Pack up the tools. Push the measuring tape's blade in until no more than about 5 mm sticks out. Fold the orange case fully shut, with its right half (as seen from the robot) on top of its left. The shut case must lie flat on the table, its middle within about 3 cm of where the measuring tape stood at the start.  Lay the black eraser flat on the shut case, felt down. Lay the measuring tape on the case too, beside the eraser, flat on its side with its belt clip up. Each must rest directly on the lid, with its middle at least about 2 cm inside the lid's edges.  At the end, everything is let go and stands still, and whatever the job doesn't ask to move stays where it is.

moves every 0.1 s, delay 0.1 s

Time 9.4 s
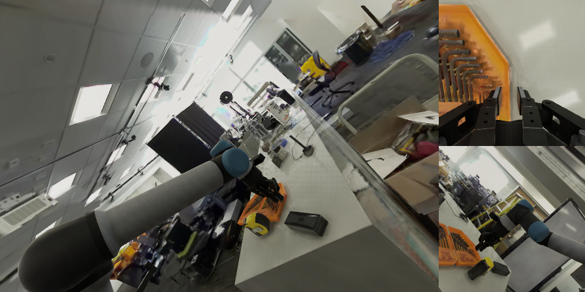C504 R482590415501600500566499425022

R498510499
R498507499
R498505499
R498504499
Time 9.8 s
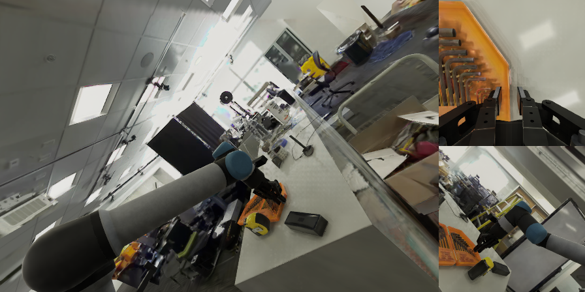C504 R482592415501600500566499425022

R498503499
R498503499
R499502499
hold
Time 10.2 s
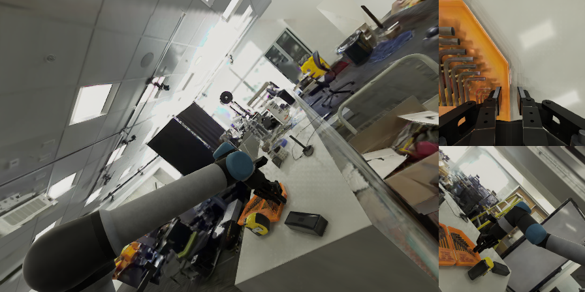C504 R482593415500600500566500425022

hold
hold
hold
R500499500501500500478
R500499500501500500478
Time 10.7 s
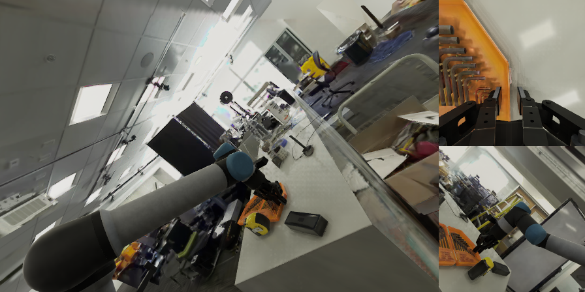C504 R482594415500600499566500425022

R500499500501500500478
hold
R500498500500500500487
hold
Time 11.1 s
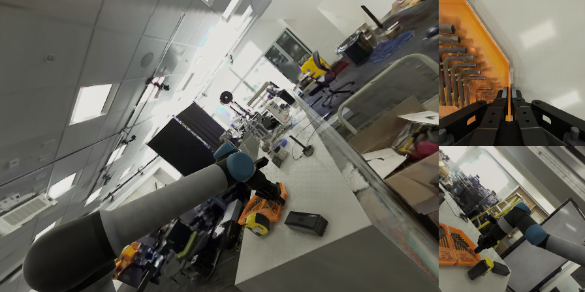C504 R482594415500600500566500425003

hold
hold
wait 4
R501495501497500497497
R502491501495500495497
